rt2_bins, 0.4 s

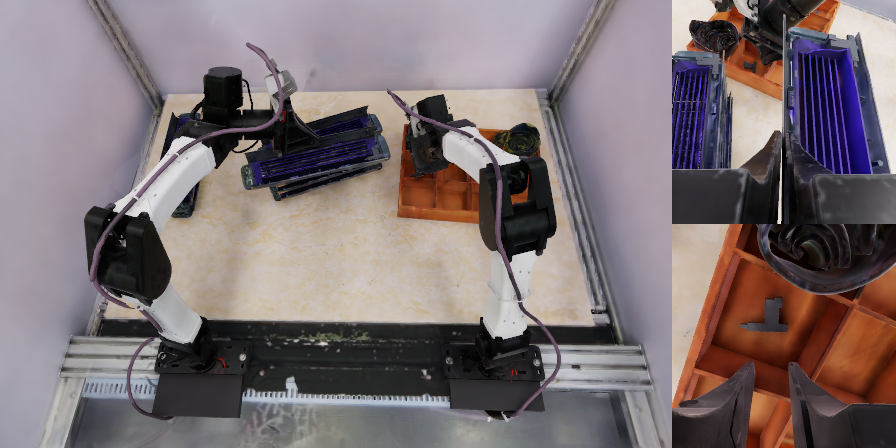R 456 -191 58, 48 11 -87, 30 -95 5, 26. L 380 55 274, 21 -95 -25, -94 -26 20, 4. Camera -184 -40 956, 48 6 -88, 3 -100 -6

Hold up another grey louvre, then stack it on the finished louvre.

0 128 128 128 128 128 127 179 150 141 133 127 128 135 255
